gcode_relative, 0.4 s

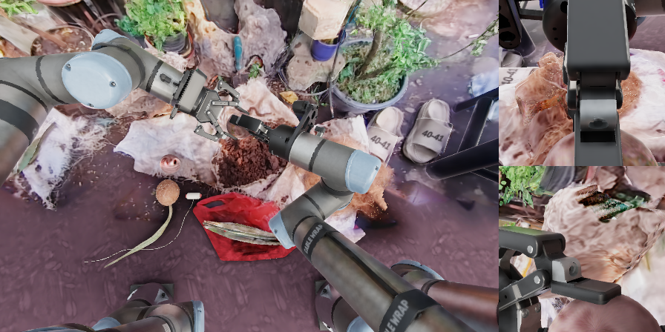R 511 1 260, 53 76 -37, 3 -45 -89, 69. L 507 0 261, -30 -82 -50, -85 47 -26, 69. Camera 273 -17 735, 25 -1 -97, -2 -100 0

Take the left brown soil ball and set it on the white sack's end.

T1 G91 G1 X-0.2 Y0.1 Z0.5 A0.0 B0.0 C0.0 S80.9
T2 G91 G1 X1.0 Y0.8 Z-0.6 A0.0 B0.0 C0.0 S27.9
